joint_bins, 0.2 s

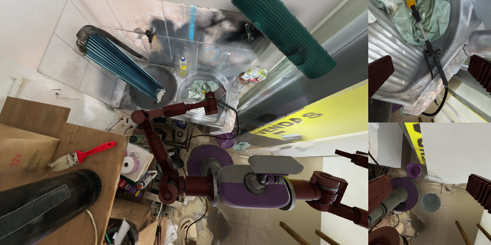R joints 142 34 -54 -108 140 111 40, 186 -476 390, 29 1 -96, -4 -100 -2, 92. L joints -43 65 5 -103 -89 67 -114, 536 98 149, 30 -30 -91, 50 -76 42, 92. Camera 224 301 981, 15 2 -99, 3 -100 -1

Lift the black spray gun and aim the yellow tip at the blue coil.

128 128 128 128 128 128 128 255 130 133 148 134 129 106 98 255
